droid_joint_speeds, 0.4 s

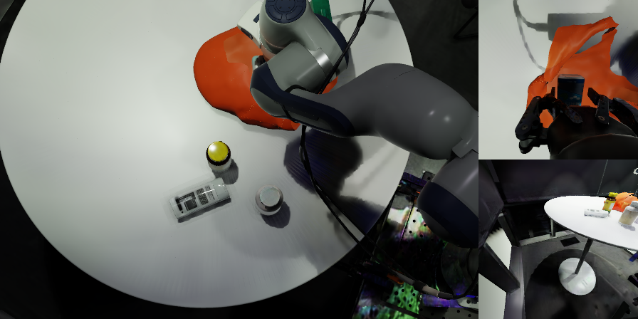R joints -12 23 -13 -117 9 136 -56, 537 -245 30, -2 1 -100, -45 89 2, 81. Camera 451 212 1494, 7 -17 -98, -94 -35 0

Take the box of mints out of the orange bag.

[0.00, 0.00, 0.00, -0.01, 0.00, 0.00, 0.00, 0.54]
